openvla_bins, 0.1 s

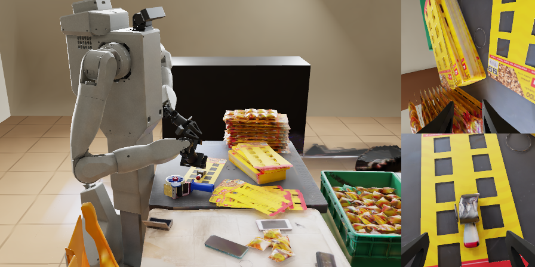R -17 159 2026, 27 48 84, 92 12 -37, 79. L -12 7 2211, 81 59 -6, -51 74 44, 29. Camera 922, 0 -94 -34

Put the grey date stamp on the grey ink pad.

128 127 127 128 128 128 228 128 128 128 128 128 128 86
